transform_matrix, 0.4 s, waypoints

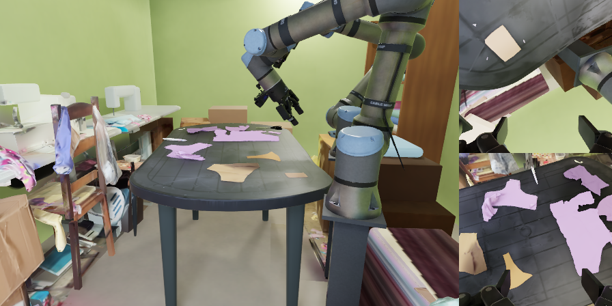R 370 -355 426, 48 2 -88, 3 -100 -1, 88. L 198 14 223, -59 -24 -77, -10 -93 36, 87. Camera 71 1158 387, 33 -91 -26, -94 -34 0
right matrix: 0.877 0.026 0.479 0.370 0.017 -1.000 0.024 -0.355 0.480 -0.013 -0.877 0.426; gripper: 0.088
left matrix: 0.801 -0.097 -0.591 0.198 -0.290 -0.926 -0.241 0.014 -0.523 0.365 -0.770 0.223; gripper: 0.087

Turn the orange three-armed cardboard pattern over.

left matrix: 0.816 -0.370 -0.445 0.289 -0.562 -0.689 -0.458 0.035 -0.137 0.624 -0.770 0.148; gripper: 0.088
